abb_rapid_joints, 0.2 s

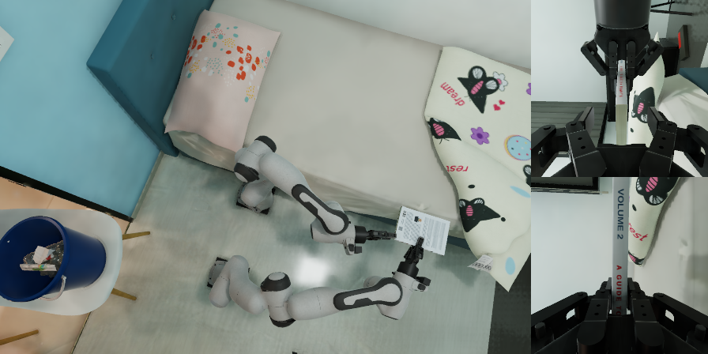R joints -12 36 45 -69 71 129 -53, 728 155 376, 17 98 0, 0 1 -100, 14. L joints -21 -20 4 -128 118 143 -76, 607 140 378, 97 25 1, 1 1 -100, 60. Camera 151 -154 1742, -9 27 -96, 95 31 0
T_ROB_R: MoveAbsJ [-12.0,36.2,44.9,-68.9,70.5,129.2,-52.8], vmax, fine, tool0;
T_ROB_R: g_MoveTo 14.0;
T_ROB_L: MoveAbsJ [-21.3,-20.4,4.2,-128.1,118.0,143.3,-76.1], vmax, fine, tool0;
T_ROB_L: g_MoveTo 60.0;

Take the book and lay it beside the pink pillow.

T_ROB_R: MoveAbsJ [-12.1,36.1,44.9,-69.1,70.5,129.1,-52.7], vmax, fine, tool0;
T_ROB_R: g_MoveTo 0.0;
T_ROB_L: MoveAbsJ [-21.5,-28.4,1.5,-133.4,110.6,141.7,-69.5], vmax, fine, tool0;
T_ROB_L: g_MoveTo 59.4;
